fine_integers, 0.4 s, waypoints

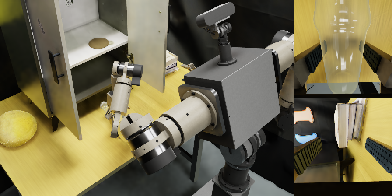R 563 -233 119, 98 -2 -17, -17 0 -98, 76. L 554 214 63, 5 0 -100, -4 -100 0, 60. Base. Camera -450 935 1248, 56 -51 -65, -67 -74 0
56263,-23263,11941,-13297,13487,-11330,7560,55392,21352,6334,-31373,636,-832,6036,0,0,0

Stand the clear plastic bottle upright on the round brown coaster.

56268,-23254,11925,-13300,13496,-11331,7560,61176,18623,14699,-30266,1353,-6708,5342,2,0,5
